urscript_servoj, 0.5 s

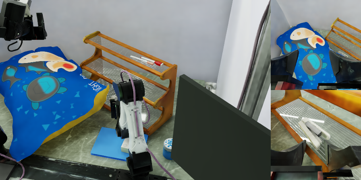R joints 28 117 23 84 11 2, 379 -134 44, 94 30 -16, 30 -95 0, 52. L joints -41 76 110 -59 -44 -21, 296 199 456, 95 10 -30, 13 -99 5, 87. Camera -710 -437 1030, 77 17 -61, 21 -98 0
servoj([0.4950, 2.0356, 0.3993, 1.4625, 0.1861, 0.0328]) # right
rq_move(104) # right
servoj([-0.7221, 1.3221, 1.9199, -1.0370, -0.7718, -0.3604]) # left
rq_move(0) # left

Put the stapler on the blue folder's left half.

servoj([0.4920, 2.0415, 0.4234, 1.4496, 0.1841, 0.0312]) # right
rq_move(103) # right
